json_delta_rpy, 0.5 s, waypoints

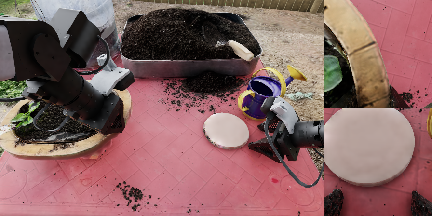R 317 -233 21, 42 60 -68, 83 -56 2, 70. L 272 113 121, 25 -30 -92, -49 -86 15, 30. Camera -7 2 470, 69 2 -73, 2 -100 -1

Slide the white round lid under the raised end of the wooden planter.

{"right": {"position": {"x": -4.7, "y": 4.2, "z": -3.8}, "rotation": {"roll": 0.7, "pitch": 1.0, "yaw": 0.3}, "grip": 0.75}, "left": {"position": {"x": 2.7, "y": 5.1, "z": 14.3}, "rotation": {"roll": -2.4, "pitch": -0.9, "yaw": 1.2}, "grip": 0.27}}
